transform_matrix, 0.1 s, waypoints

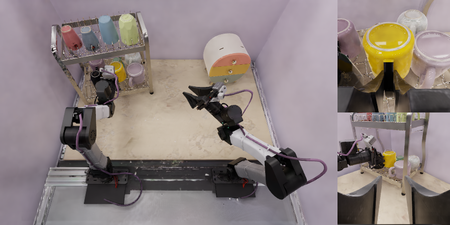R 293 -76 315, 58 73 35, 79 -62 -2, 36. L 492 301 156, 100 0 -9, -1 -100 -1, 13. Camera -169 15 954, 49 -1 -87, 0 -100 1
right matrix: -0.201 0.786 0.584 0.293 -0.286 -0.618 0.732 -0.076 0.937 -0.020 0.349 0.315; gripper: 0.036
left matrix: 0.091 -0.006 0.996 0.492 -0.008 -1.000 -0.005 0.301 0.996 -0.007 -0.091 0.156; gripper: 0.013

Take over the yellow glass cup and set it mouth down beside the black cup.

right matrix: -0.215 0.794 0.569 0.291 -0.286 -0.608 0.741 -0.076 0.934 -0.003 0.357 0.320
left matrix: 0.102 -0.005 0.995 0.491 -0.005 -1.000 -0.004 0.301 0.995 -0.004 -0.102 0.156; gripper: 0.000
